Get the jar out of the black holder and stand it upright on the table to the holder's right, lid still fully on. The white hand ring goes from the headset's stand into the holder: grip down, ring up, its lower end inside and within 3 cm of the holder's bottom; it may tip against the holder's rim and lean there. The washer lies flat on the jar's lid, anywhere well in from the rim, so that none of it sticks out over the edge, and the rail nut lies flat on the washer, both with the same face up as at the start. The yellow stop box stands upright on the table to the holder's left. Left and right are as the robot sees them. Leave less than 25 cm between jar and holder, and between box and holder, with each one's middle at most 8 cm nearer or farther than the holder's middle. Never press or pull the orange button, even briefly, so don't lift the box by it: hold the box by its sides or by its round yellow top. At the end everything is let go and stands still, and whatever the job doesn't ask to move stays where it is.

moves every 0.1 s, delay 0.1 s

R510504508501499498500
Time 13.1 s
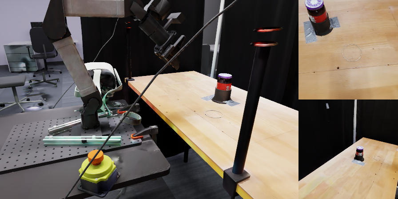C521 R525541446571567521528500404073

R520509516502498496500
R537517528503497493500
R548528540503495493500
R557538548504495492500
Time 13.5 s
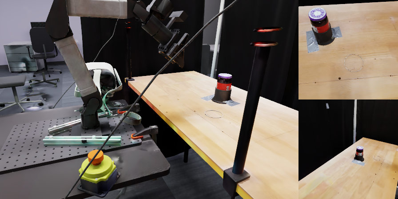C521 R534541453576561525531500405073

R560542550504495491500
R563540551505496489500
R564535552506496487500
R565531552507496486500
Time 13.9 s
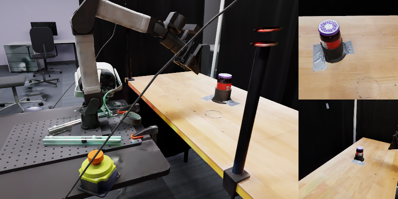C521 R551552466578555531537501407073

R567524553507496485500
R567515553508496483500
R564511553508495483500
R550510544507495486500
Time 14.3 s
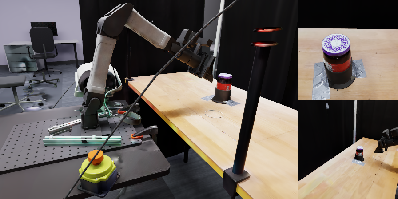C521 R574564482583542538541501409073

R539511536505495489500
R522510523503497493500
R510508516501497496500
R501509511500497499500
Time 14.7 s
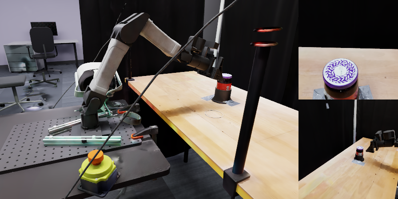C521 R584564488586532540542501409073

R499510509
R499513508499497501500
R498514508499497501500
R498514507498497502500
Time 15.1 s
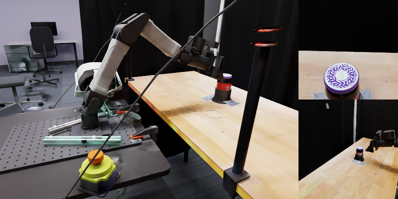C521 R585563489586530541542501409073

R497512505498498502500
R498507503
R499503500
hold
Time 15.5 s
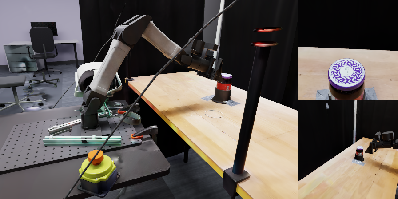C521 R584566491585531542544500410073

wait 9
R506505503
R513509507
R518513511
R518518511
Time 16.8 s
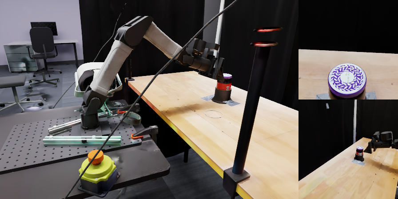C521 R587566493585530542544500410073

R517519511
R516517511
R516514511
R517512511
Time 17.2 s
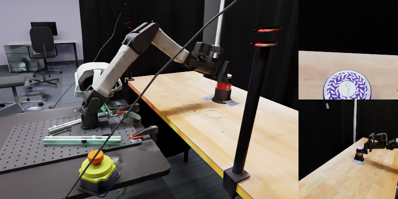C521 R594570496585530542544500410073

R517512511
R516514510
R508514506499500503500
R502513503499500503500
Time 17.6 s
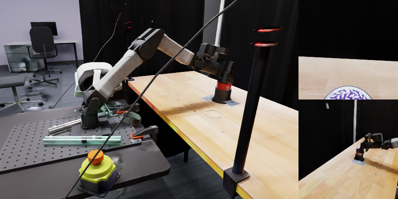C521 R601571500586529543545500411073

R497511501499500503500
R498507501
R498506501
R498506501
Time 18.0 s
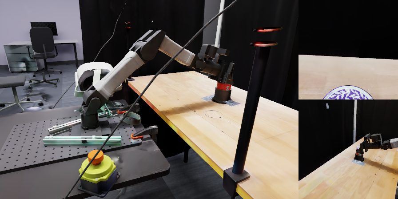C521 R602573500585531542545500411073

R498505501
R499505501
R499504501
R499502501
hold
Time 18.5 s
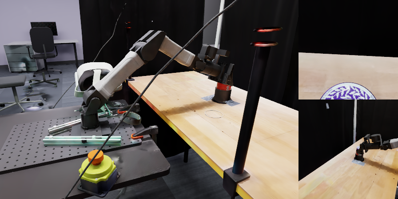C521 R601575500585532542545500411073

R500498501
R500498501
R500498501
R500498501
R500498501
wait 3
R500498500500500500480
R500498500500500500480
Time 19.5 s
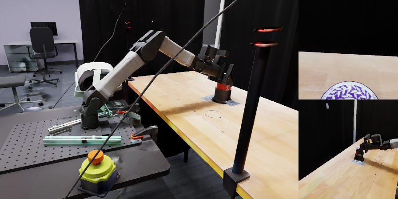C521 R601575500585532543545500411070

R501498499500500500486
R501498499500500500487
R501498499500500500487
R505487501502500496490
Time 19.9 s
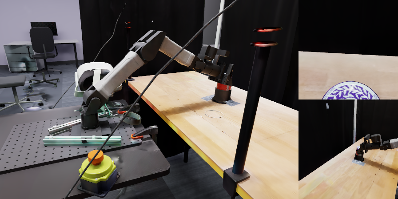C521 R601575500584532543545500411067

R509476504504500492490
R510465504504500491490
R511453505505500491490
R510443504505500491490
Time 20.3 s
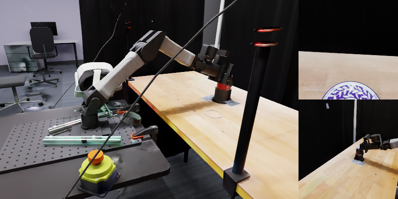C521 R601575500584533543545500411067

R511432504505500490490
R511423504506500488490
R510428504507500487490
R509428504507500486490
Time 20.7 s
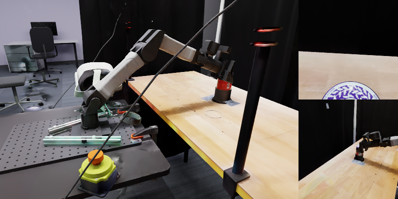C521 R601571500583537542545500411067

R508432503507500487490
R508430503507500486490
R509430503508500485490
R509433503508500485490
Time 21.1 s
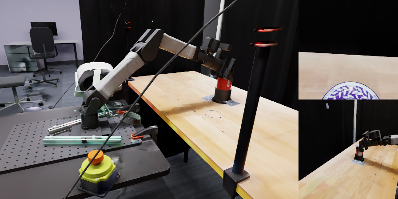C521 R601569500582538542545500411067

R509433504508500485490
R509433503508500485490
R509434503508500485490
R509434503508500485490
R509435503508500485490
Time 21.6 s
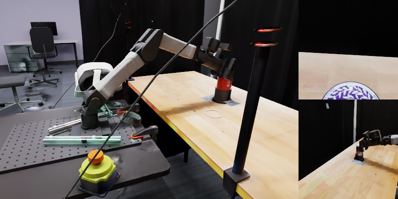C521 R601569500582538542545500411067

R508438503507500485490
R507443503507500486490
R507449502506500487490
R507460503505500489490
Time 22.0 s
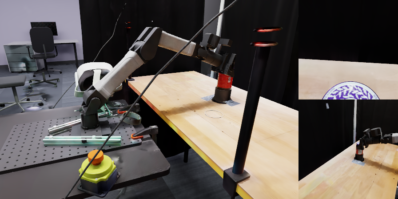C521 R602560501584533543545500411067

R507473503504500491490
R506489502502500495490
R503506500
R500516499499500503490
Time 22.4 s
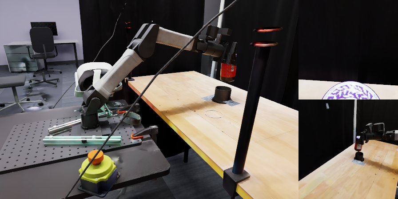C521 R604549502587522544545500411067

R500519499498500503490
R499519499498500503490
R499518500498500503490
R499518500498500503490
R500518499498500503490
R500517499498500503490
R500517499498500503490
R499516500498500503490
R500514500
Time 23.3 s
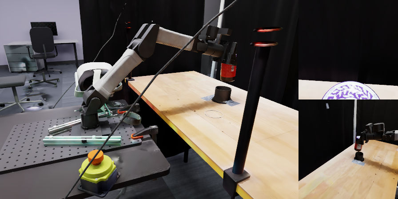C521 R604549502587522544545500411067

R500512500
R501510500
R501509500
R501509500
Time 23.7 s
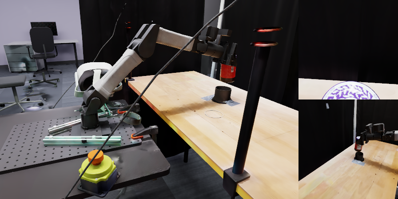C521 R604550502587523544545500411067

R500507500
R500502500
hold
R500497499
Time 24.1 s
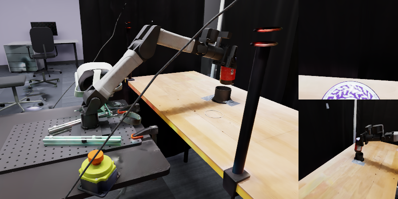C521 R604553502587524544545500411067

R500497499
R499497500
R499497500
R499497499
R500497499
R500498499
R499497500
R500497500
R500497499
R500496499
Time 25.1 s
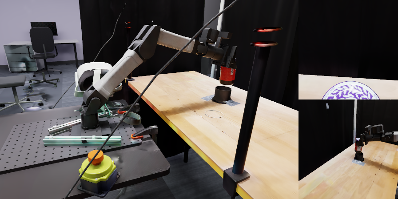C521 R604554502586525544545500411067

R500496500
R506496489500502500490
R512496477500505500490
R516496466500506500490
R522494454500508500490
R525493446500510500490
R525493445500510501490
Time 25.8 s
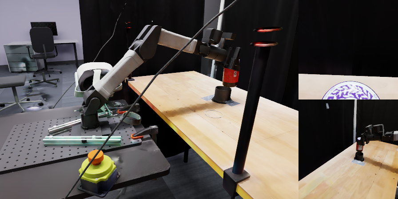C521 R607555493588527539541500409067

R519494449500509500490
R513497455500508500490
R501508461500507501490
R490517463500506501490
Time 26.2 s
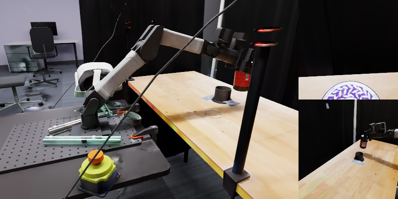C521 R613554476591528530531500405067

R481520464500505501490
R480508464501505498490
R484489463503506492490
R489474463504506488490
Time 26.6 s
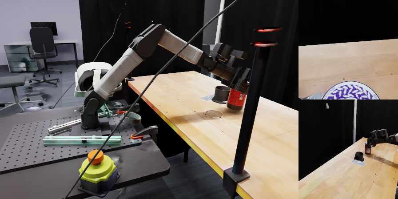C521 R604574465588542524526500404067

R491472464504506487490
R492482466503506489490
R494488476503504490490
R497492486502502491490
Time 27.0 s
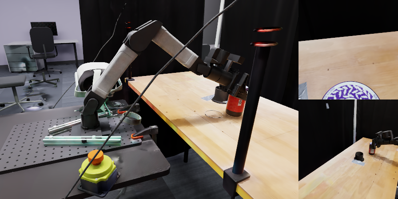C521 R599576454590538519521500402067

R499494494502501493490
R499497496501501495490
R499501496501501496490
R498504496501501497490
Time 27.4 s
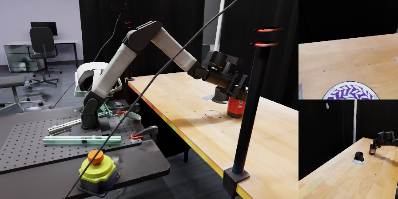C521 R599576452592534519520500402067

R498504497501501497490
R498504496
R498504496
R498504497
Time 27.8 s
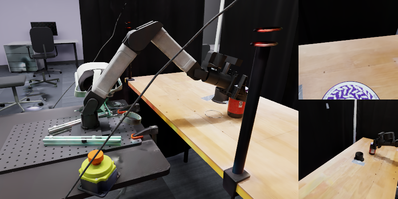C521 R599576452593532519520500402067

R498504497
R498504497
R498504497
R498504497
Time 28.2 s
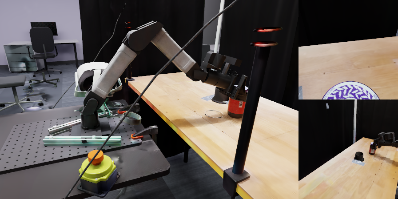C521 R599576452593530519520500402067

R498505497
R498505497
R498505497
R498505497
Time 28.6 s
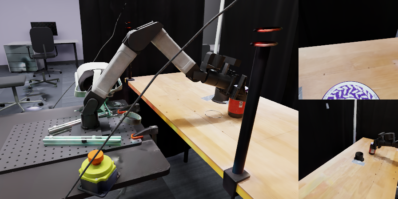C521 R599576452594529519520500402067

R498505498
R498505498499500502514
R498505498499500502508
R498505498500500502507
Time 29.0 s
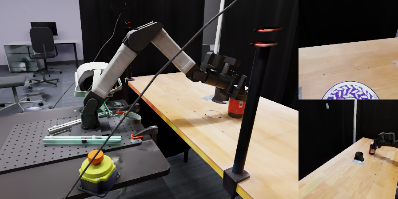C521 R600575452594528518519500402074

R496507500499500503500
R495509502499499504500
R495508502499499504500
R495508502499500504500
R495508502499500504500
R496508502499500504500
R496508501499500504500
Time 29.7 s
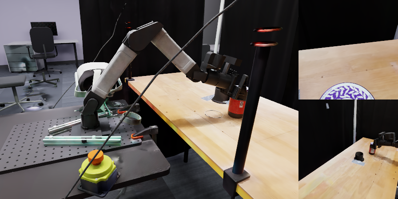C521 R600575451594528518519500402075

R497508500499500503500
R498506500
R499503500
hold
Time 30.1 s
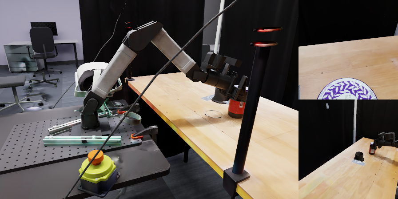C521 R599576451593531518519500402075

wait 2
R490496497
R479492495
R471485493
R472475494501500497500
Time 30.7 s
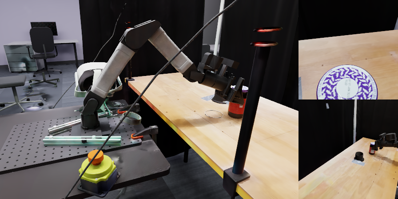C521 R592578450592535518519500402075

R471471499499497497500
R468473504497494499500
R465494519491484506500
R462517534485475514500
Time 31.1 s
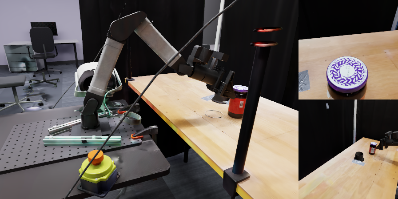C521 R583570448592534518520498402075

R455536547481466520500
R447546553480460524500
R442538551482457523500
R441528547485456521500
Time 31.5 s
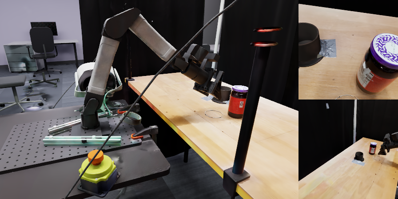C521 R570578458577555534547488413075

R439519544488455519500
R434514542491454518500
R428508540494453518500
R423503537497453519500
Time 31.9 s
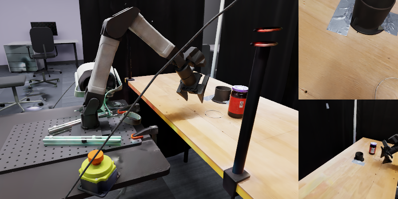C521 R549588471540576551583493445074

R420496534501453519470
R418492533505454519470
R416491530508455520484
R414491529511456521505
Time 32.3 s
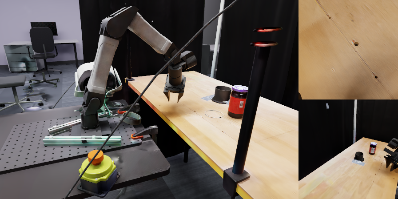C521 R528590478504582557598509481041

R414490527514458522500
R414489525516460523500
R415486523519464525500
R415484521521467528500
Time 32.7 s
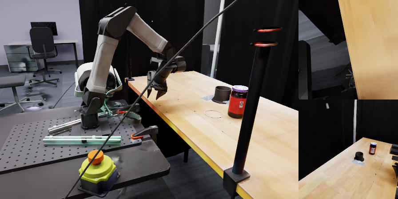C521 R502588485464573557593528523042

R419479519522473529500
R422474518522477530500
R436473517520484527500
R447475516517490525500
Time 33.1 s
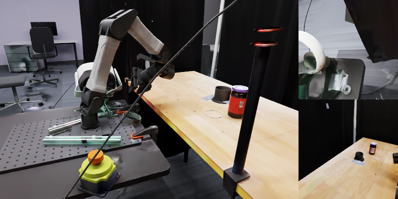C521 R479582490432550553573541556042

R468483513512496518500
R484490510508500512500
R493497508505502508500
R496501508503502506500
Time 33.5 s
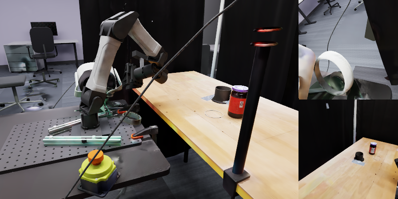C521 R469577492422535551562543566042

R497503507502502505500
R498503507501502505500
R498503505500501504500
R499503504
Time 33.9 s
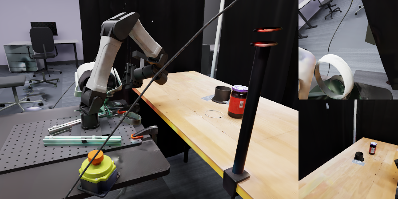C521 R468577493421531553562544565042

R499500503
R500499502
hold
hold
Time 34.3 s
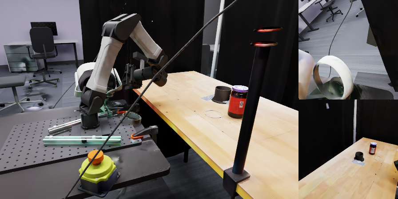C521 R468577494421530553561545565042

hold
hold
hold
hold
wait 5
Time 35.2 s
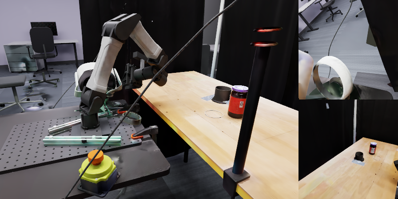C521 R468577494421530553561545565042

hold
R495502505500497500500
R490503510500494500500
R485504513500492500500
R484506512499492501500
R485507510499494501500
